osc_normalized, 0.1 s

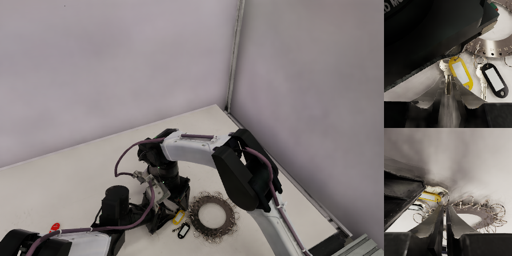R 348 -158 29, -7 -3 -100, 61 -80 -2, 5. L 346 -118 22, 8 -94 -33, -99 -10 3, 6. Camera -33 0 714, 67 -33 -66, -44 -90 0

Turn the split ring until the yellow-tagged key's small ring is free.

[0.000, 0.000, 0.000, 0.006, 0.002, 0.001, 1.00, 0.000, 0.000, 0.000, 0.000, 0.000, 0.000, 1.00]
